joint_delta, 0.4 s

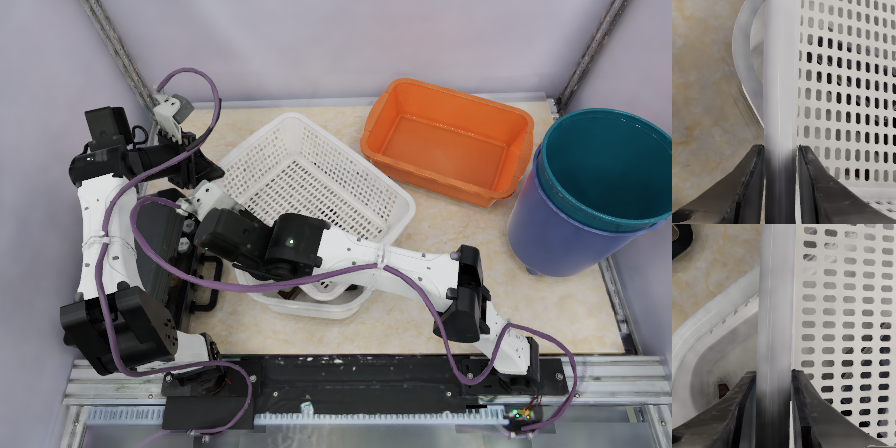R joints 78 125 134 -55 34 8, 204 197 258, 65 45 -62, 71 -65 27, 13. L joints 16 81 81 -52 53 26, 341 273 281, 57 -66 -48, -61 -74 29, 15. Camera -164 14 968, 48 3 -88, 0 -100 -4

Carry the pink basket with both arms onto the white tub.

R498501488500494507487 L505491446551526485485
